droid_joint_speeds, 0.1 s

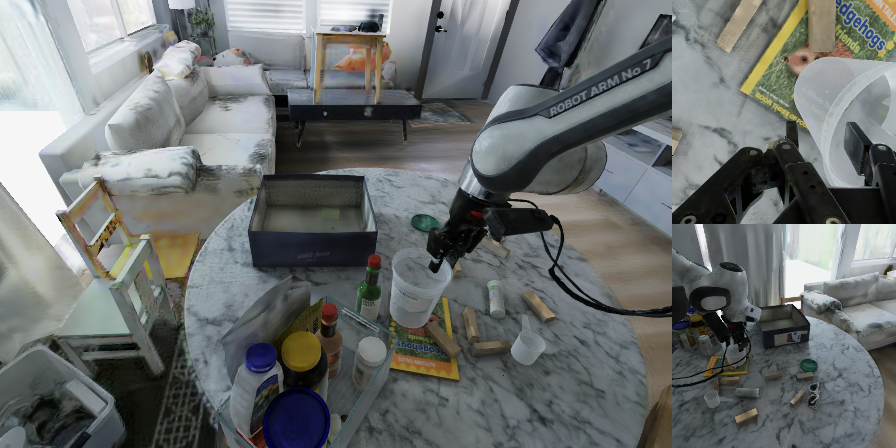R joints -4 15 -4 -124 20 140 -9, 566 -46 132, 5 20 -98, 26 94 21, 40. Camera 371 443 586, 57 -55 -61, -66 -75 5

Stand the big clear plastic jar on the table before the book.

[-0.02, 0.00, 0.01, 0.00, 0.00, 0.00, -0.02, 1.00]
